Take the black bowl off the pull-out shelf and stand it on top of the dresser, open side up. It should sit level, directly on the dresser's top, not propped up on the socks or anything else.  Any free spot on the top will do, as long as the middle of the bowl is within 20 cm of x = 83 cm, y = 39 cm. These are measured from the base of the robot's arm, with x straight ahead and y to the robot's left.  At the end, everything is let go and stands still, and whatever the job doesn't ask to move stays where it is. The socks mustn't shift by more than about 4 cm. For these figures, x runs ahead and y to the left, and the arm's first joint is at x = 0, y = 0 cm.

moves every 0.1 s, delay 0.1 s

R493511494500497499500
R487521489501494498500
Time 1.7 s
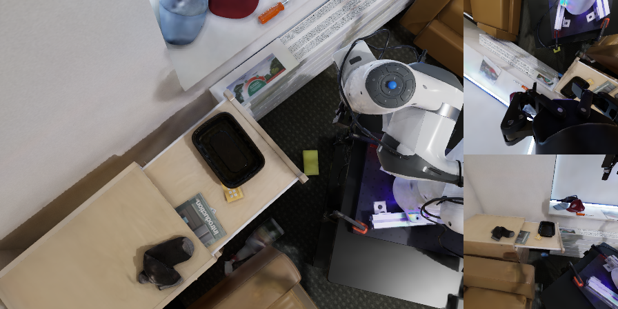C581 R566752326505596526464526411085e672677261

R475538479501489498500
R466551471502485497500
R460560465502483496489
R457565462502483496489
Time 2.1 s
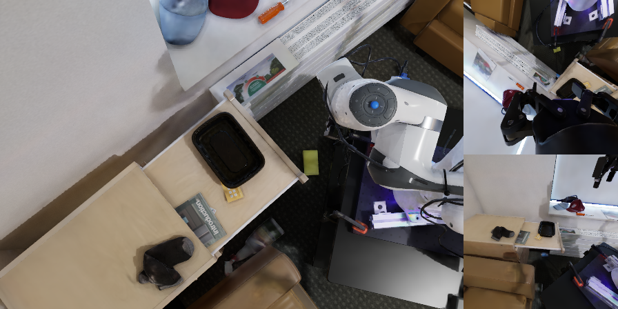C581 R559764319504596528476528407082e666673264

R454566461502483496482
R453567461502484495490
R453566461502484495482
R452567461502484495490
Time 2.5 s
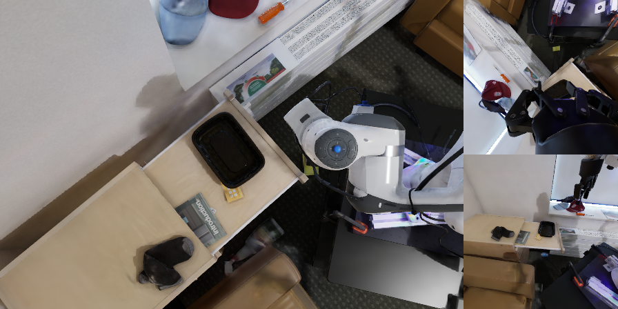C581 R547783307503595530495530405062e650668269

R450566461502483495482
R447566461502483495490
R446568461502482495486
R446570460501482495493
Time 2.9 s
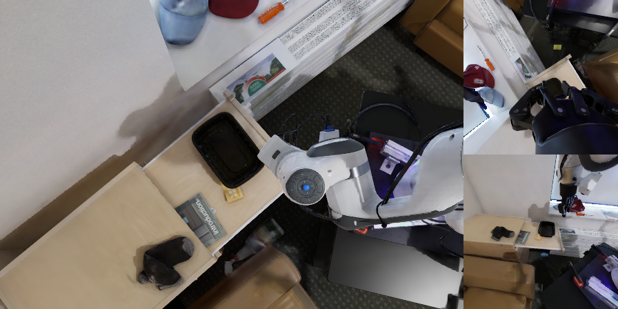C581 R535802296502594534514533407042e626666275

R446573461501481495494
R447575463501480494500
R451573470501478494500
R455571475501477494500
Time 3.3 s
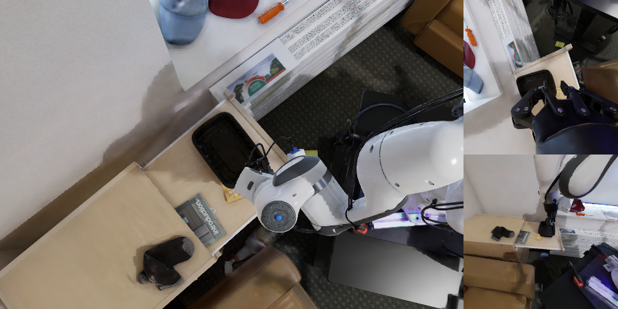C581 R523821286500593536536534413036e600673280

R465559486501480495500
R474548495501482496500
R481529500501489498500
R486514502501493500500
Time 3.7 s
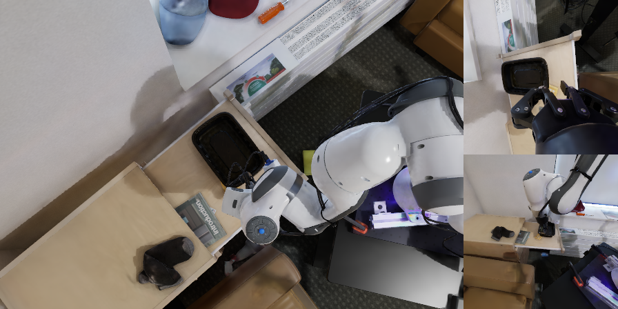C581 R516837282499593537553531421035e584682283

R488503501501496501500
R490498501500496502500
R492497500500497501500
R494497501
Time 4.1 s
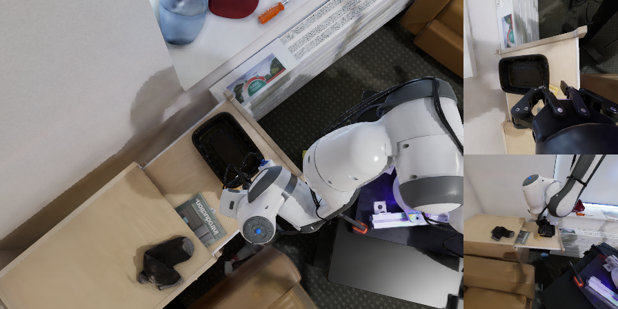C581 R515839282499593537555531422035e581684283

R495498501
R497498500
hold
hold
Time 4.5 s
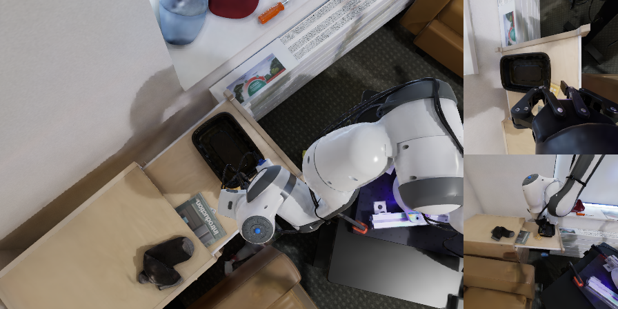C581 R513838282497593537556532423035e581684283

hold
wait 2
R501508507
R501517513500499501500
R502528518
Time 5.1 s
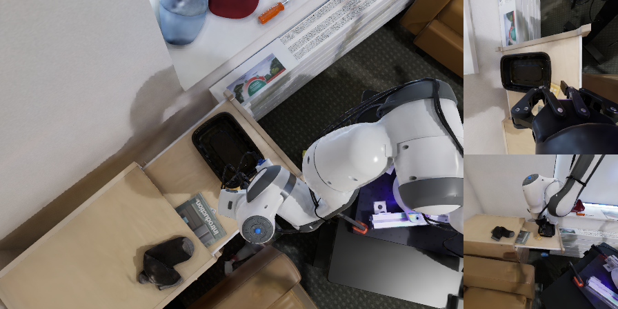C581 R513839284496593537557532424035e580685283

R503538519
R503541515
R500540511
R497533506
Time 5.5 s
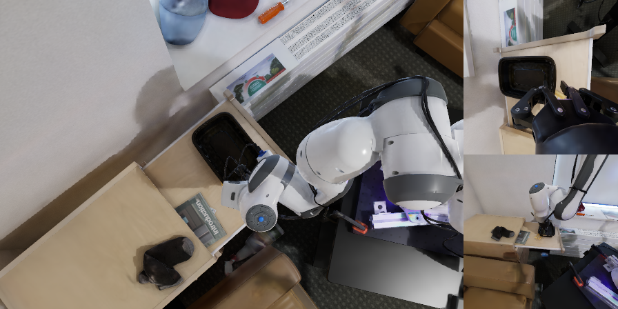C581 R515847290496593537558532425035e576689285

R495527503
R495520501
R495516500
R497511499500502501464
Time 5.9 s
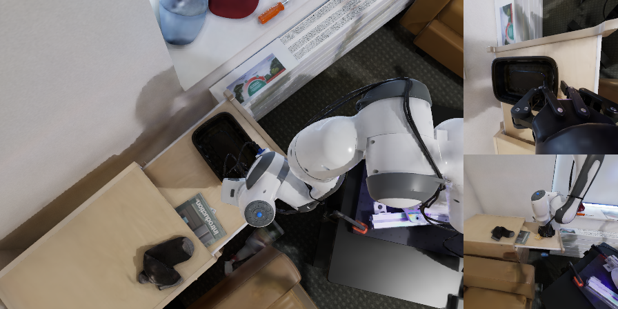C581 R514853292496593537558532425035e572693286

R498508498500502501464
R498507498500502501468
R498506498500502501478
R499506498500502501487
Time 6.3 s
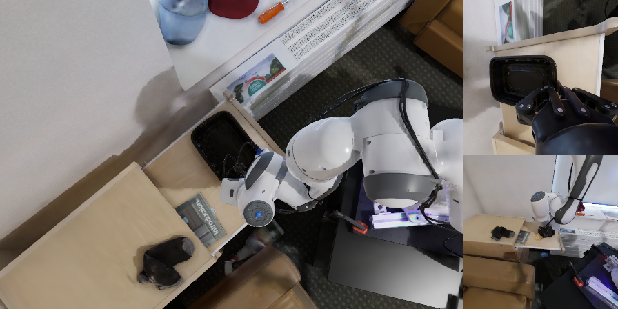C581 R514854292496593537558532425011e571694286

R499505498500502500488
R500505498500501500488
R501505499500501500488
R501504499
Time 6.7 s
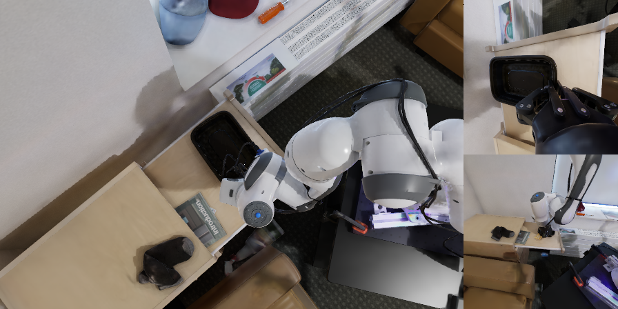C581 R513854292496593537557533425011e571694286

R502504499
R502504499
R502504499
R502504499
R502504499
R502504499
R502504499
R502504499
R502504500
R502503500
R502503500
R502503500
R502503500
R502503500
R502503500
R502503500
R500493499500499499490
R498483499500497499490
R487468496500491499490
R478454493500485499490
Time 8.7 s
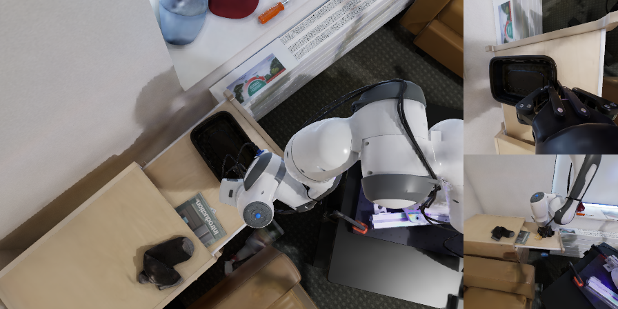C581 R512854291495593537558533426011e572694286

R465445491500478499490
R457442492501474499490
R454448493501471499490
R454456493501470499490
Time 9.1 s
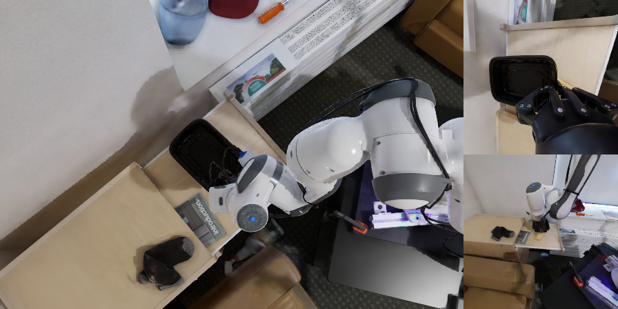C581 R499842287486593534574533441011e574691286

R454466493501469498490
R452472491500469498490
R450478490500469498490
R448483488499468499490
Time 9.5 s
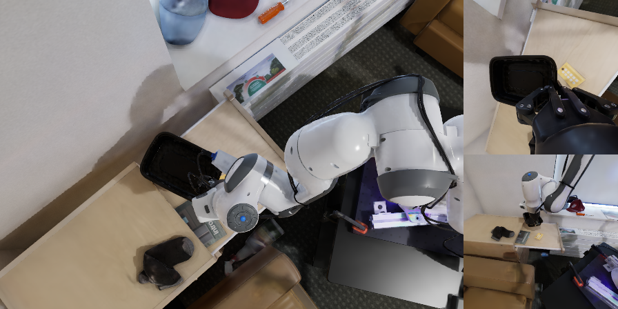C581 R484834284476592530588533467011e575691287

R447489487499468499490
R446492487498468499490
R444495487498468499490
R443496487498468499490
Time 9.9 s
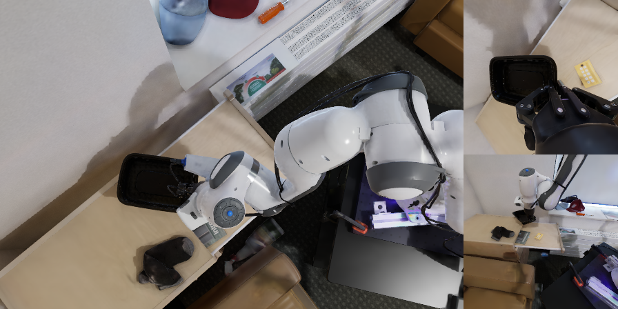C581 R472833280470592523594533493011e571695290

R442500487498468499490
R441502487498468500490
R443506487498470500490
R445509487498472501490
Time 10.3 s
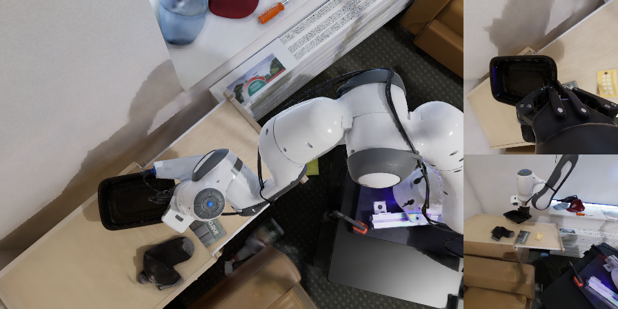C581 R455835276465593512591531526011e565706296

R451513489498475501490
R456516491498478501490
R465516494498483500490
R472514496498488500490
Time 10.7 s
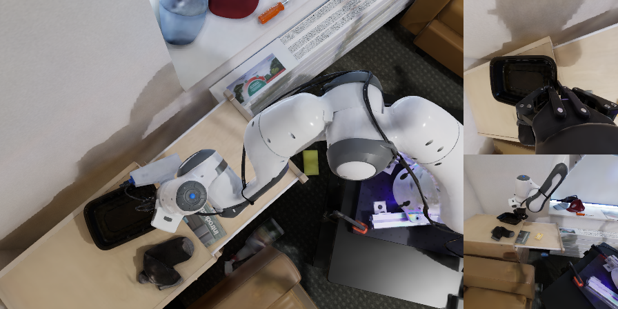C581 R444842272463593504583531546011e560718299

R480508499498493500490
R485503501498495500490
R490498502499497500490
R495499502
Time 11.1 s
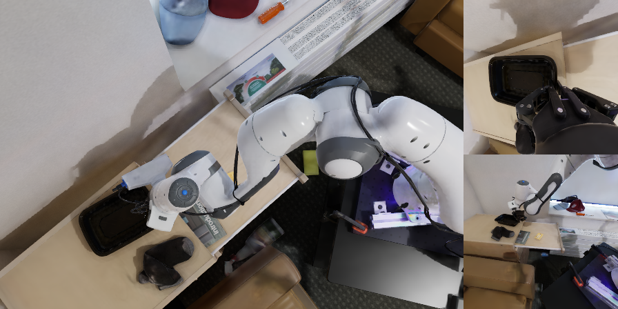C581 R440846271462593501580532550011e558725300

R497499502
R499499502
R499499502
R500499502
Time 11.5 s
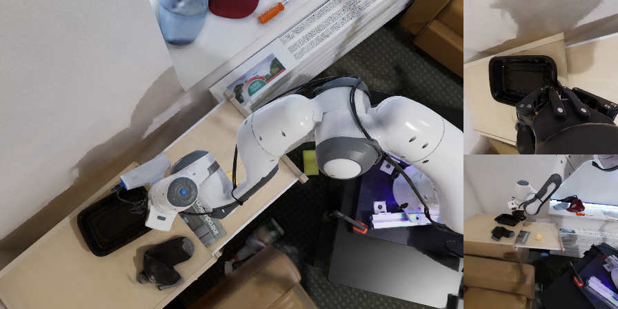C581 R439846271462592501580533550011e558726300

R500499502
R500499502
R500499502
R500499502
R500499502
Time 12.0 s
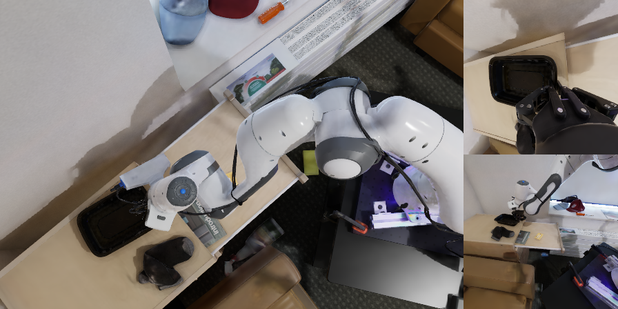C581 R439846271462593500580533551011e557726300

R501499502
R501499502
R501499502
R501500502
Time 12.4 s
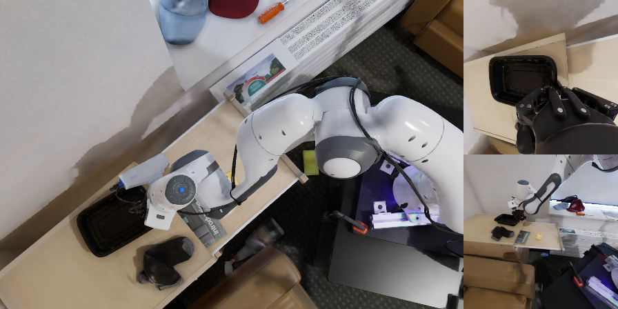C581 R439846271463593499580532551011e557726300

R501500502
R501500502
R501500502500500500524
R501500502500500500524
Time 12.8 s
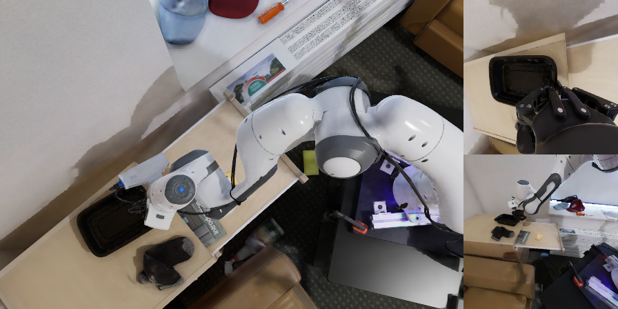C581 R439846272463593499580532551012e558727301

R501500501500500500523
R499496499500499501515
R497493497500499501505
R497492496
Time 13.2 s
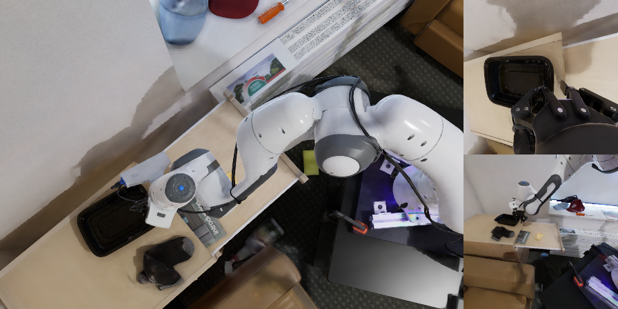C581 R440848273464593500580531551035e558727301

R497492497
R498494499
R499496500
R500497501
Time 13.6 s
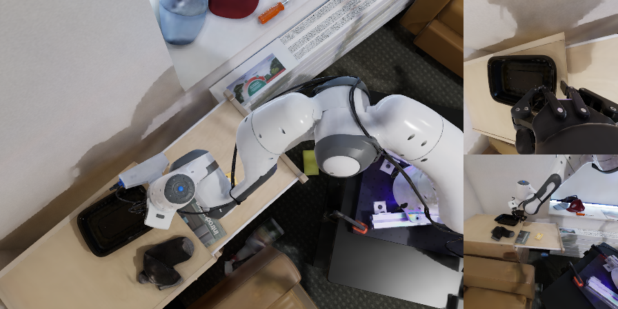C581 R439846272463593499580532551035e558727301

R501498501
hold
R506489500
R510479500
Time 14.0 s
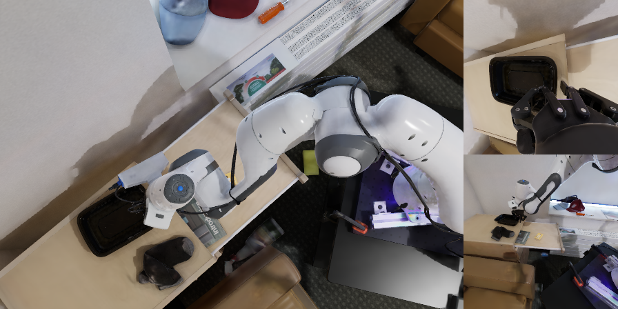C581 R438845272463593499580532551035e558725301

R517463500
R523450501
R527441502
R529438503
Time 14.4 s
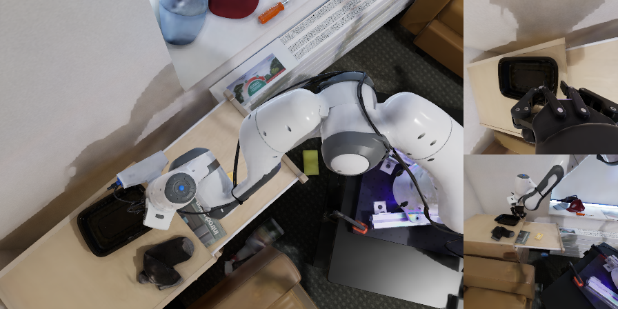C581 R440834271462592498579534551035e561717302

R529446504
R527454503
R522472503
R517487502
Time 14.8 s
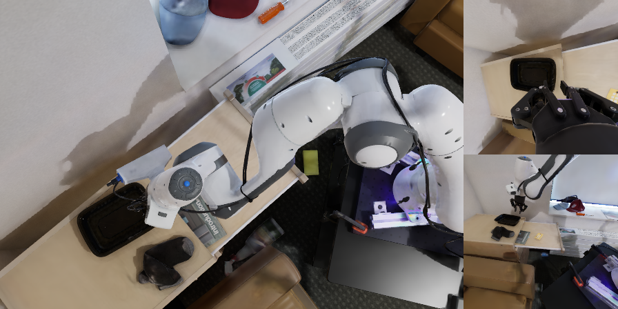C581 R444819272462592499579534551035e567707303

R513497501
R510502501
R507502501
R505500501
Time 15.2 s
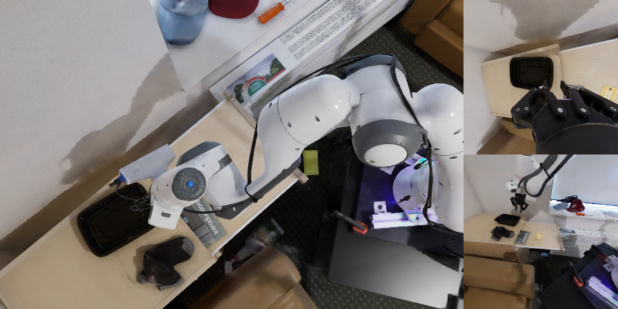C581 R446817272463593499580532551035e569703303

R503499501
R502498501
R501498500
hold
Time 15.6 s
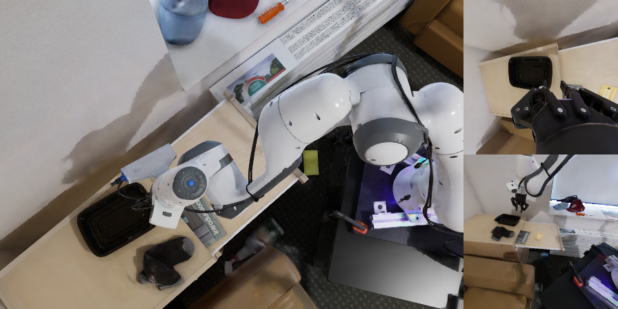C581 R447818272463593499580532551035e569703304

hold
hold
hold
hold
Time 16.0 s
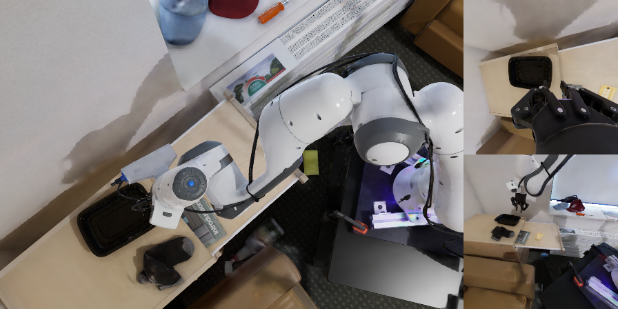C581 R447817272463593499580532551035e569703304

hold
hold
hold
hold
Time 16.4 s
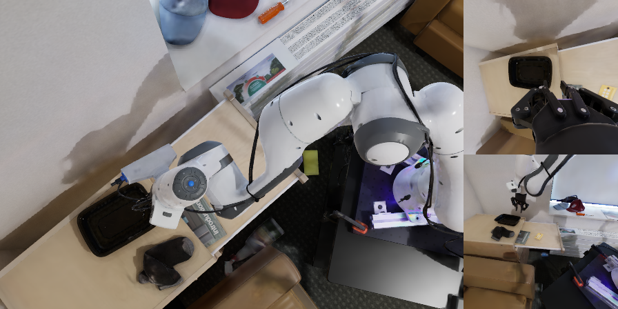C581 R447817272463593499580532551035e569703304

hold
hold
hold
hold
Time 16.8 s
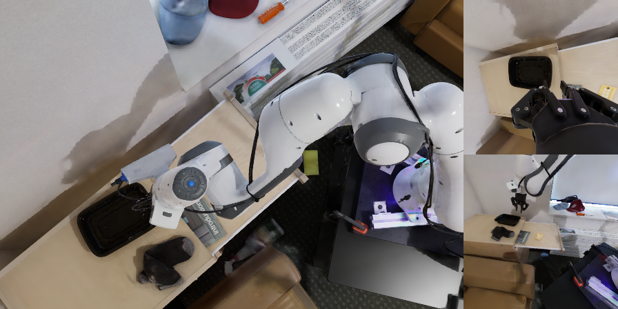C581 R447817272463593499580532551035e569703304

hold
hold
hold
hold
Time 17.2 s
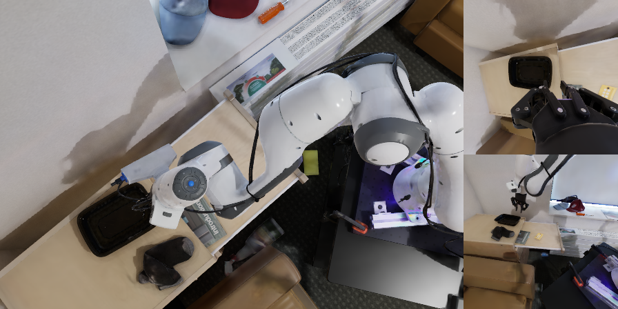C581 R447817272463593499580532551035e569703304

done
